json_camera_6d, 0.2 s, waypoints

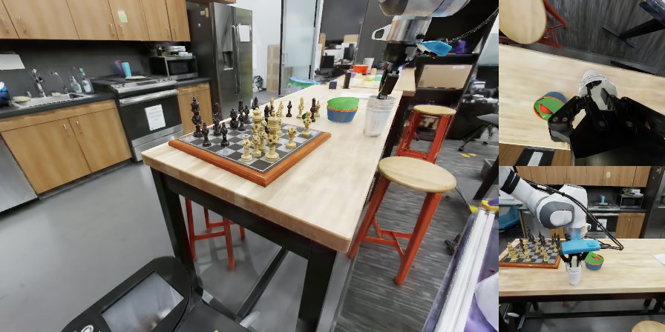R 419 -205 684, -6 86 51, -41 45 -79, 30. Camera 273, -2 -87 -49
{"arm": {"position": [0.419, -0.205, 0.684], "rotation": [0.910, 0.261, -0.322, -0.410, 0.448, -0.794], "gripper": 0.030}}

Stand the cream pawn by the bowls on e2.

{"arm": {"position": [0.418, -0.206, 0.684], "rotation": [0.910, 0.262, -0.322, -0.410, 0.449, -0.794], "gripper": 0.031}}
